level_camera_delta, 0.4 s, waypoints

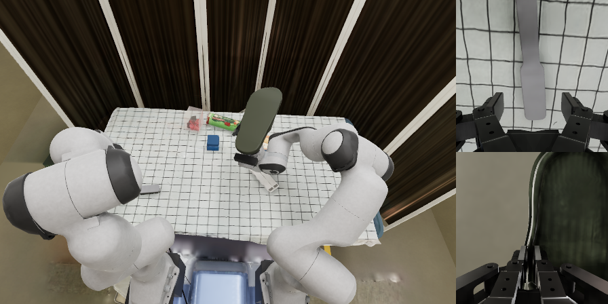R 78 689 560, -27 -96 -7, 89 -22 -40, 6. L -372 998 490, 16 99 1, -3 0 100, 60. Camera 1109, 2 84 54, 100 -3 0

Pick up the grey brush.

R505493502496495508494 L500505500500491499500
